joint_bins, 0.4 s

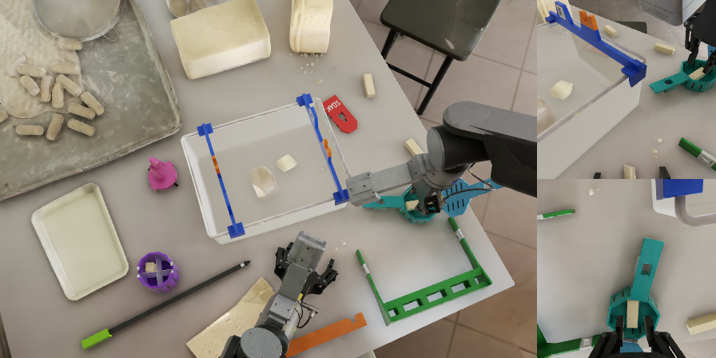R joints 87 71 -110 -108 12 48 61, 340 -327 54, -2 -7 -100, 97 -23 0, 24. L joints 10 9 44 -111 2 48 -4, 321 -109 20, 51 -57 -65, -73 -68 2, 70. Camera 181 27 968, 30 -12 -94, -38 -93 0

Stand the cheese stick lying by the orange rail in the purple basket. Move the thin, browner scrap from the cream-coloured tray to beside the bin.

128 128 128 128 128 128 128 89 90 142 136 106 124 151 92 255
